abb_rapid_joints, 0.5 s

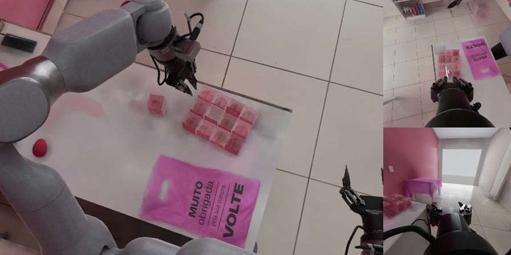R joints -97 64 72 135 36 -35 -25, 420 -332 147, 94 23 -27, 25 -97 2, 88. L joints 96 63 -51 -91 -75 0 60, 477 151 163, -3 -34 -94, -99 16 -2, 20. Camera 104 26 1110, 28 9 -96, 32 -95 0
T_ROB_R: MoveAbsJ [-97.2,63.8,71.9,134.9,36.1,-34.9,-25.0], vmax, fine, tool0;
T_ROB_R: g_MoveTo 87.8;
T_ROB_L: MoveAbsJ [96.2,62.7,-50.9,-91.2,-75.2,0.4,60.4], vmax, fine, tool0;
T_ROB_L: g_MoveTo 20.5;

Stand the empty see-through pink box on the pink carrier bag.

T_ROB_L: MoveAbsJ [97.0,64.8,-53.4,-101.1,-76.9,4.2,46.9], vmax, fine, tool0;
T_ROB_L: g_MoveTo 20.0;
